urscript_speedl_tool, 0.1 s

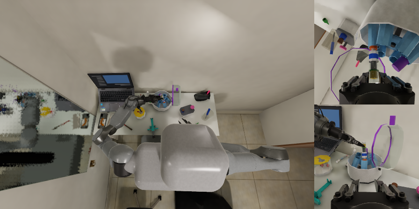R 179 1104 279, -49 42 76, 84 0 54, 38. L 21 1123 501, 89 35 29, -42 42 80, 24. Camera 1296, -2 93 36, 100 2 0

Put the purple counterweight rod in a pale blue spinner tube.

speedl(in_tool([0.000, 0.000, 0.000, 0.00, 0.00, 0.00]), a=5) # right
rq_move(147) # right
speedl(in_tool([0.014, 0.001, 0.009, 0.00, 0.00, 0.00]), a=5) # left
rq_move(255) # left
